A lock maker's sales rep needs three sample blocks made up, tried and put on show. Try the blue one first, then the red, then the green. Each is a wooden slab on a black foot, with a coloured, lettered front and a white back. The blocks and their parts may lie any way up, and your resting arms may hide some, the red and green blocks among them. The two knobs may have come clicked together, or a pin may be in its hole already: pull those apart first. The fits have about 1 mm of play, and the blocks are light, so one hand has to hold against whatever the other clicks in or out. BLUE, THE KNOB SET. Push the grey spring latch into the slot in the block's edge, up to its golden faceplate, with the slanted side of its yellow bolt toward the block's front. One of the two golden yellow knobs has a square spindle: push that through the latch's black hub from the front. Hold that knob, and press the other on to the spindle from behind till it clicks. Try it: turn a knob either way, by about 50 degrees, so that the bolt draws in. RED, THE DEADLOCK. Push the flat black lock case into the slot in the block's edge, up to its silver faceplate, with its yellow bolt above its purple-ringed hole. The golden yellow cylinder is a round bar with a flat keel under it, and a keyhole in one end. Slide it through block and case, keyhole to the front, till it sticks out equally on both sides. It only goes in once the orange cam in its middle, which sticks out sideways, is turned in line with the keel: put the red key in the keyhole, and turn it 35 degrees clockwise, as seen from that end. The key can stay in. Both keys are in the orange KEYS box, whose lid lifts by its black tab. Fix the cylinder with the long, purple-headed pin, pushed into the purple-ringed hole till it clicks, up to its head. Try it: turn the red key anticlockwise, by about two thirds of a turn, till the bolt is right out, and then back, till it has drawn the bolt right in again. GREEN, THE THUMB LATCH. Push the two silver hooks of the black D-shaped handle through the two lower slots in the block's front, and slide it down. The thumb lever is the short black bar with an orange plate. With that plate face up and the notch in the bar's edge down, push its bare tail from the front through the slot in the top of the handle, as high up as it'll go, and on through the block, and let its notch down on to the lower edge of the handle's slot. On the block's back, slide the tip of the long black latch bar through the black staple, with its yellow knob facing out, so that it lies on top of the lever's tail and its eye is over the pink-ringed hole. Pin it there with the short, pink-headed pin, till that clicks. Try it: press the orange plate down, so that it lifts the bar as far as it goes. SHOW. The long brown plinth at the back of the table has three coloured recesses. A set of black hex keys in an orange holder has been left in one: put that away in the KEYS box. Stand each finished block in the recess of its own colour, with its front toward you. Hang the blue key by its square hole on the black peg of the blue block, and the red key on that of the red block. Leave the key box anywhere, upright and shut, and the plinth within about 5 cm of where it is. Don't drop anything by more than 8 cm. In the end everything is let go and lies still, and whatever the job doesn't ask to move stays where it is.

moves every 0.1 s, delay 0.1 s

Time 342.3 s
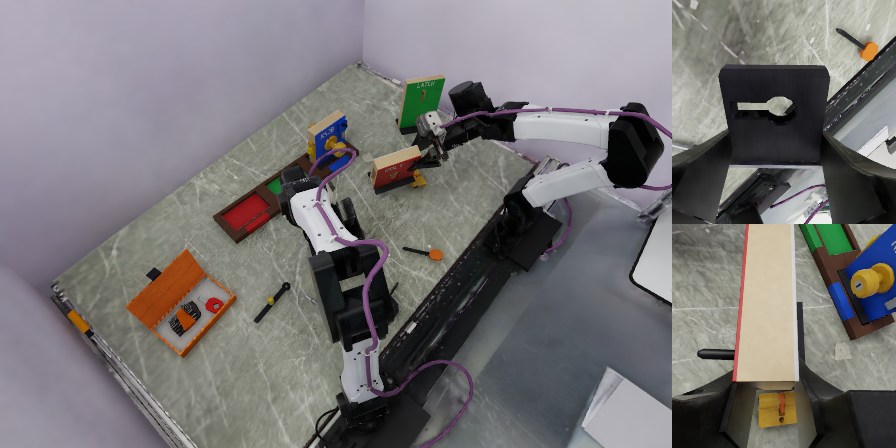C557 R543700420413544477463471588030 L510710365546585525584449519074

R500511450501472500490 L535485470514519475490
R502510450501472501490 L543489470511521474490
R504508462500479500490 L536488479509517478490
R506506462500479501490 L537487478509515477490
R507505459500478502490 L539487477509514474490
